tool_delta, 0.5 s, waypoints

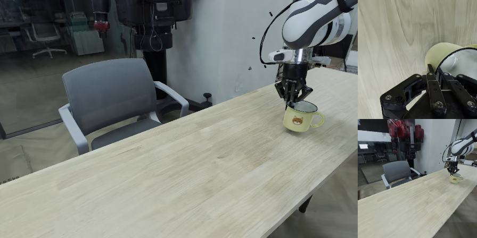R 400 367 700, 6 99 -13, 50 -14 -86, 10. Camera 448, -1 50 86, 100 2 0

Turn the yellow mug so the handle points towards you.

R517497509498495541490
